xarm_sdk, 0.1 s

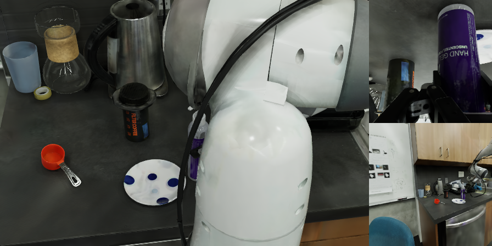R 474 -20 91, 26 69 -68, -94 35 0, 46. Camera -303 104 831, 75 -9 -65, -12 -99 0
arm.set_servo_cartesian([474.2, -20.2, 91.3, -179.6, 47.5, -110.4])
arm.set_gripper_position(443)

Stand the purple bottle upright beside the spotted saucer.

arm.set_servo_cartesian([480.4, -26.7, 91.5, -180.0, 47.8, -110.9])
arm.set_gripper_position(63)
